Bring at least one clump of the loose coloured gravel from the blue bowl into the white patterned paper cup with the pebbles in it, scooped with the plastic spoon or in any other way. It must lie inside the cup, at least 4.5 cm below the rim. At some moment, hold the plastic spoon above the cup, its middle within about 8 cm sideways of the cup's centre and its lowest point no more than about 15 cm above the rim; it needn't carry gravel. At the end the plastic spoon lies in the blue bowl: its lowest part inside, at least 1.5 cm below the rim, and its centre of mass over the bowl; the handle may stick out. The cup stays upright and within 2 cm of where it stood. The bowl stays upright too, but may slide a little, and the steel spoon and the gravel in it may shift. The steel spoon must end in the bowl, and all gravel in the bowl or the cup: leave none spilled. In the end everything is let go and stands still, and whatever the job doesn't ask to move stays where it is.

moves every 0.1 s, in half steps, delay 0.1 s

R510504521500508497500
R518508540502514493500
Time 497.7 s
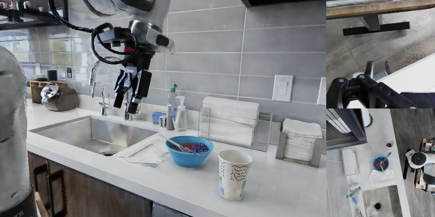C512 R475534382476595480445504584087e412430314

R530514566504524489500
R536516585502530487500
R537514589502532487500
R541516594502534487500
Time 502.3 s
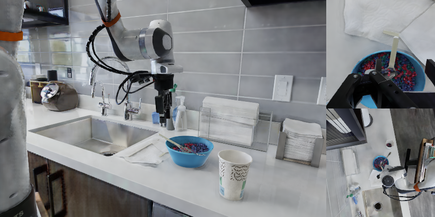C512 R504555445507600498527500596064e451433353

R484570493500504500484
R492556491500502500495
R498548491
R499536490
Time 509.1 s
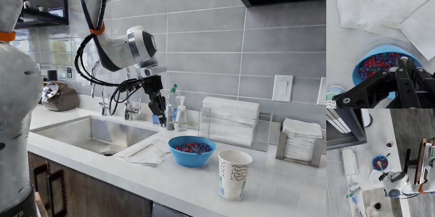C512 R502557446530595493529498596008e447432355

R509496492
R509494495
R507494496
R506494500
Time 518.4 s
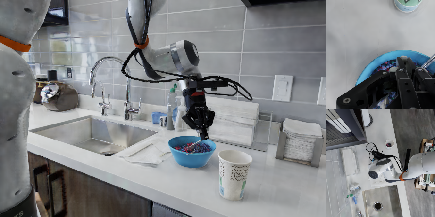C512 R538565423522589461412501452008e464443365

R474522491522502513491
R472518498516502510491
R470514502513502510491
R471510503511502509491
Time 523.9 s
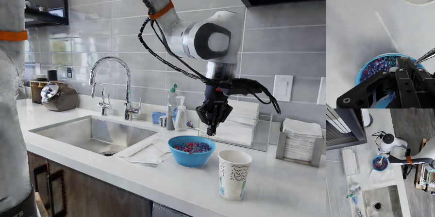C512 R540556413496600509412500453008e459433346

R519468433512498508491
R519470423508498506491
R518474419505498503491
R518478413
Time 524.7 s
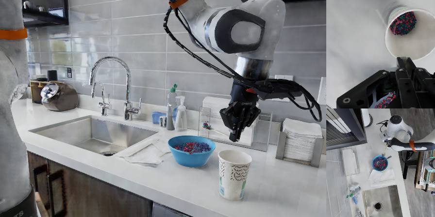C512 R551552392493599515412501453008e459432340

R513486417
R515486413497498500491
R520484409
R511484433
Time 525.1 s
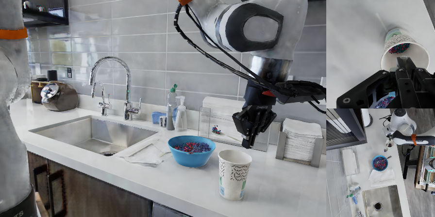C512 R556552378493599515411501454008e460432338

R511486433493498498491
R510490438490496498491
R509492440490496498491
R510494444490498498491
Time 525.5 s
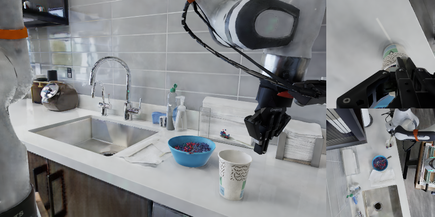C512 R559552370494599513411501454008e460432336

R508494448490498498491
R508496454490498498491
R507498462490498498491
R505498466493498498491
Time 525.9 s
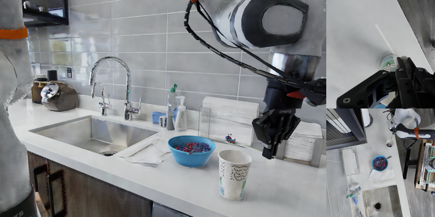C512 R562552363496599509411501454008e460432335

R505498475493498498491
R505498475493498498491
R506500474493498498491
R508500472493500498491
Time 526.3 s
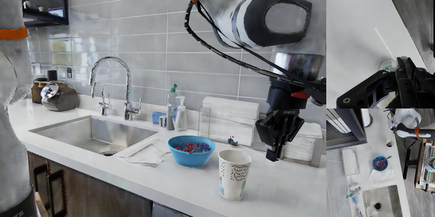C512 R562552360496600507412500453008e460432335

R508500475495500497491
R507500481
R504502486
R504502489
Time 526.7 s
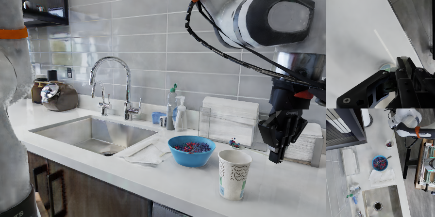C512 R563552358496600506412500453008e460432335

R504502489
R504502489
R503502492
R500502494
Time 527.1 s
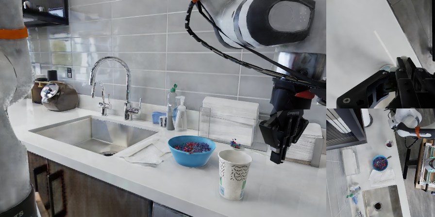C512 R563552357497600505412500453008e461432334

hold
hold
hold
R496500501
R496500501
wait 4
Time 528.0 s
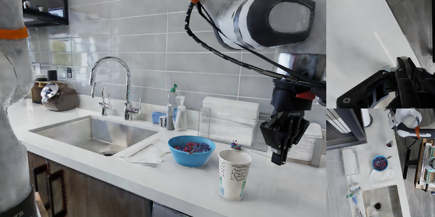C512 R563552357497600505412500453008e461432334

hold
R498492501490500495491
R497486503481500490491
R494478508470500484491
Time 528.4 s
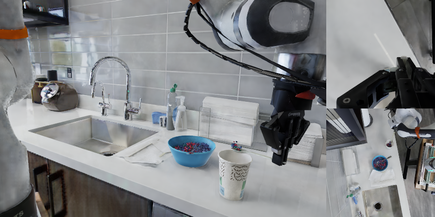C512 R564552356499600502412500453008e460432335

R487472516462500480491
R483468523458500476491
R481468527457500474491
R478472527457500474491
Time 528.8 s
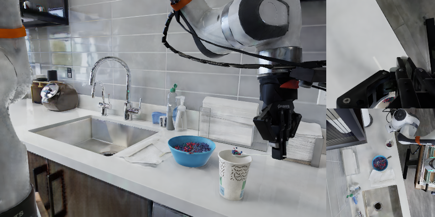C512 R564550357507598484412499453008e458431336

R477478522458502476491
R476484518459502480491
R478486514460504481491
R479484513460504481491
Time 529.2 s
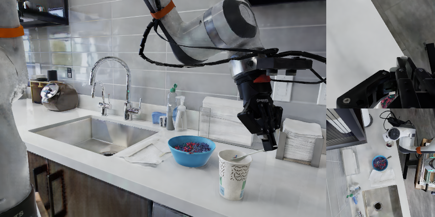C512 R562547363523589462413501451008e455430339

R483486514462504483491
R489490509471504488491
R492494509477504491491
R498494507478506493491
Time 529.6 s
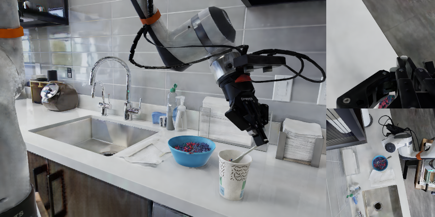C512 R558545366531580448413501451008e454431341

R498492507477506491491
R499490511477506491491
R502490514478504493491
R503490516479504491491
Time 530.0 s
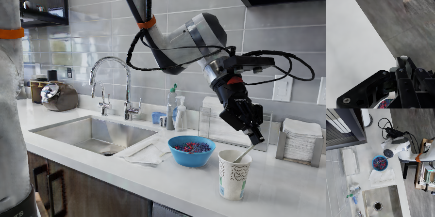C512 R557545367534573441413501451008e455431343

R506492510485504495491
R508494506487506498491
R508494501492506499491
R510494499492506499491
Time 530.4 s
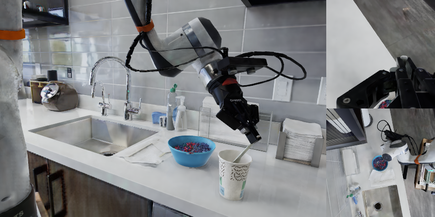C512 R556544368536569438413501451008e456432345

R508494501493504498491
R508494501494504500491
R507496502
R506498500
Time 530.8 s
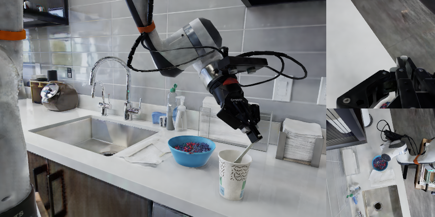C512 R557544368536568436412501452008e457432346

hold
hold
hold
hold
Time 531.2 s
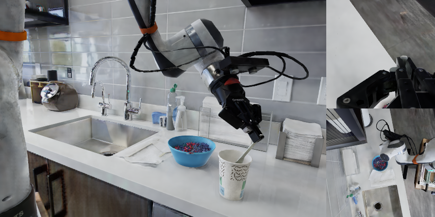C512 R558544368535567435412500453008e458433347

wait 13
R500482497504500502491
R502468493507500505491
R505446488515498508491
R510428481522498513491
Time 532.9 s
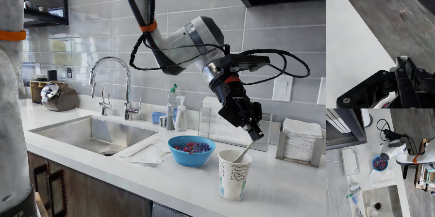C512 R557542368534569436411500454008e457432346

R511438491527496516491
R510454499530496516491
R500480534531494515491
R491500563529494515491
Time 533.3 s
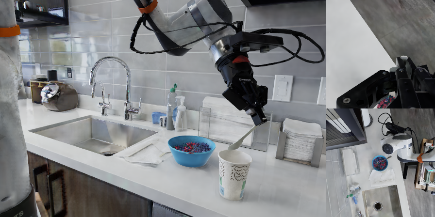C512 R557533367528579445411500455008e451429341

R491510566523494512491
R490520574520494511491
R489528583519496510491
R491530579518496508491
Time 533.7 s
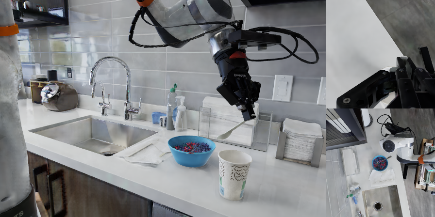C512 R553533376523587455411500455008e449429340

R491538584516496510491
R493546587515496508491
R492552592516496510491
R499544575512496508491
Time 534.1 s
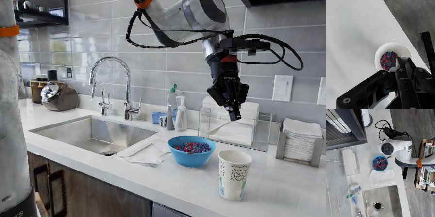C512 R548537387519591463411500454008e450430342

R499548575511498507491
R498552578512498505491
R493558587514500507491
R497550574512500505491
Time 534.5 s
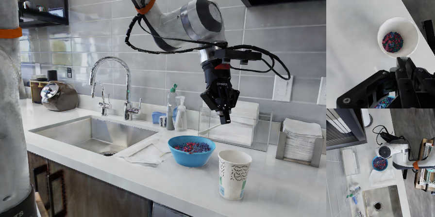C512 R545543397516594469412499452008e453431345

R497556574512502505491
R497562574512502505491
R499558567512502505491
R501566557512502505491
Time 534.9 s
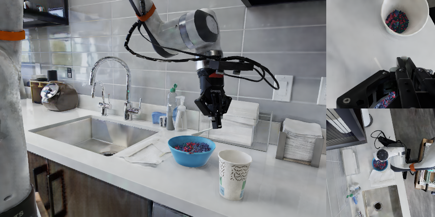C512 R542549406513596474412499452008e457433348

R505570546512502505491
R509576535512502505491
R509582526512502505491
R508582519511502504491
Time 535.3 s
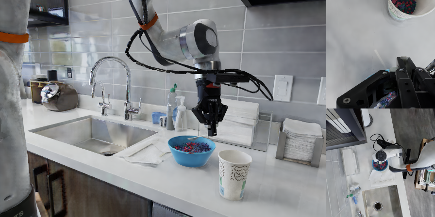C512 R541556411511597479412499452008e460435350

R509580511511502504491
R508564506508502503491
R508548503507502502491
R508530503506502500522
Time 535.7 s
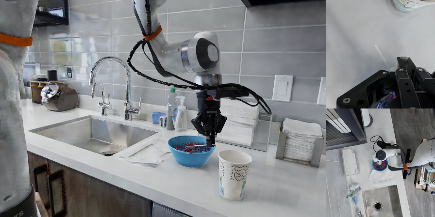C512 R541567413508598483412499452008e465438353

R508520503503502500522
R507514502503502500522
R507514502503502500513
R507514502
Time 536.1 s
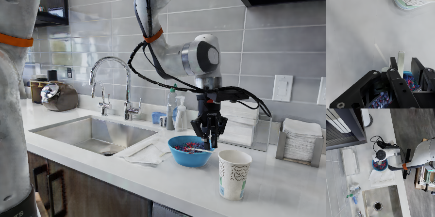C512 R541568413508598483412499452029e466438353

R507514502
R507514502
R504512502
R503508503
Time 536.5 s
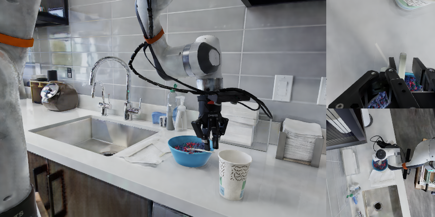C512 R541569413508598484412499453030e467439353

R501502504
R500498503
R500496503
R500472500500500500514
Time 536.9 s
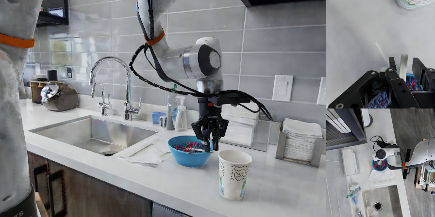C512 R541570413508599485412499453030e467439354

R499448498500500500514
R492418494500500500520
R484392487497498500510
R459386477500496503519
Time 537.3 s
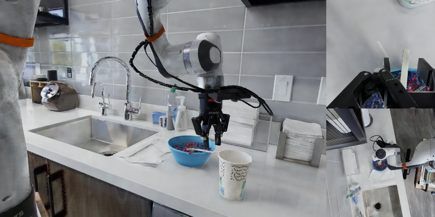C512 R542565415508599486411501455048e465438352

R439392468502496506511
R417410458507494508522
R403428446508494509512
R398442443508494509511
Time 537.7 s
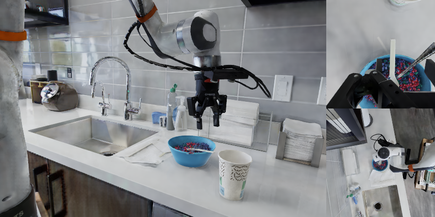C512 R536551415507599490411502455068e456432347

R419458448505494506500
R426464450505494506509
R431470456505494506509
R434472459505494506508
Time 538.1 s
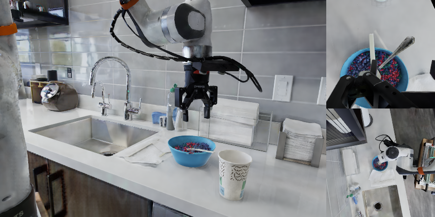C512 R527545411504600494411501455080e445428341

R441474461505494506500
R447476466504494505500
R453478469504494505500
R457482474502494506500
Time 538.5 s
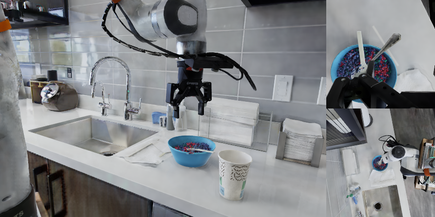C512 R521543408503600498411501455084e438427337

R459484474502494506500
R461484476502494506500
R462484477502494506500
R463484479501494504500
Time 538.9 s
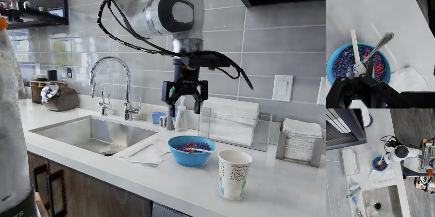C512 R517542406502600499410501455084e434427335

R470486481501494504500
R473488484501494504500
R477490485501492504500
R478492487501492504500
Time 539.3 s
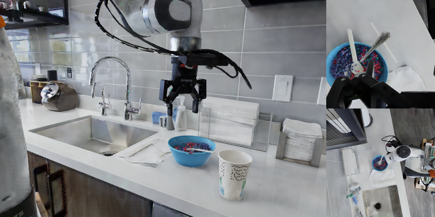C512 R516541405501600500410501456084e432427334

R478492487500494503500
R480492489500494503500
R482492489
R488494492
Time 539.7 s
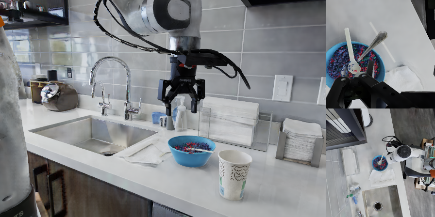C512 R514540405500600500411500454084e431426333

R493496495
hold
hold
R503502503
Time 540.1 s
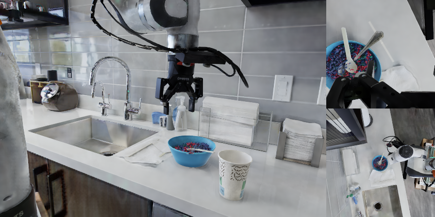C512 R513539404500600500412500453084e430426332

R503502503
R503502503
R503502503
R503502503
R503502503
R503502503
R503502503
R503502503
R503502503
R503502503
R503500503
R504500502
R505498503
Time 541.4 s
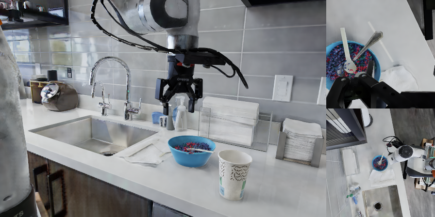C512 R513540403500600500412500453084e430426332

R505498503
R504498502
hold
hold
hold
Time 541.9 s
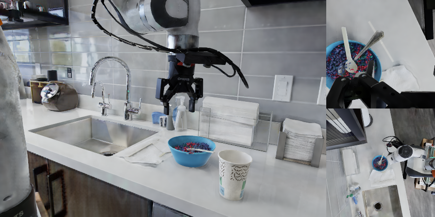C512 R513540404500600500412500453084e430426332

hold
hold
hold
hold
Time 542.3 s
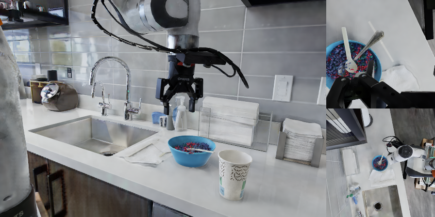C512 R513540404500600500412500453084e430426332

hold
hold
hold
hold
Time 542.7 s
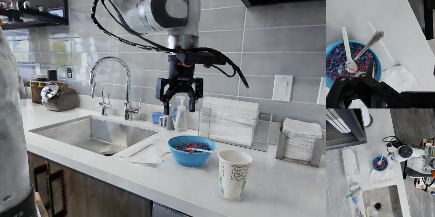C512 R513540404500600500412500453084e430426332

hold
hold
hold
hold
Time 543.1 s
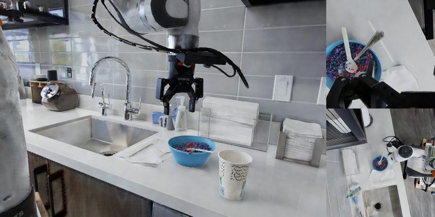C512 R513540404500600500412500453084e430426332

done
